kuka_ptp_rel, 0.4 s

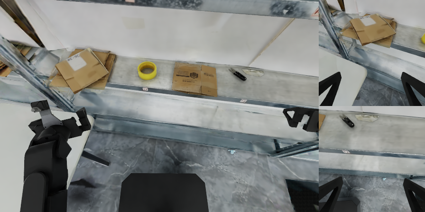R joints 17 30 -28 -102 -36 11 51, 445 -475 116, 72 -7 -69, -10 -100 0, 99. L joints -22 -6 14 122 10 6 -38, 428 333 138, 86 24 -45, 27 -96 0, 99. Torso joints 0. Base. Camera 217 23 565, 49 1 -87, 0 -100 0

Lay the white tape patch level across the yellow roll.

L: GRIP(99.2)
SET_base({forward 19.2, left -1.1, turn_left 0.33})
